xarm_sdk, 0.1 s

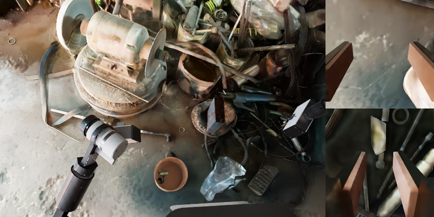R 468 -370 80, 0 0 -100, 74 -67 0, 22. L 422 279 132, 9 -25 -97, 0 -97 25, 48. Camera 222 201 950, 37 -6 -93, -5 -100 5
right.set_servo_cartesian([467.5, -370.1, 79.5, -179.9, 0.0, 47.9])
right.set_gripper_position(251)
left.set_servo_cartesian([421.9, 279.1, 132.5, 165.7, -5.0, 1.1])
left.set_gripper_position(551)

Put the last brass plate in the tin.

right.set_servo_cartesian([467.9, -369.1, 75.0, -179.9, 0.0, 47.9])
right.set_gripper_position(347)
left.set_servo_cartesian([421.9, 278.9, 132.5, 165.8, -5.0, 1.1])
left.set_gripper_position(533)
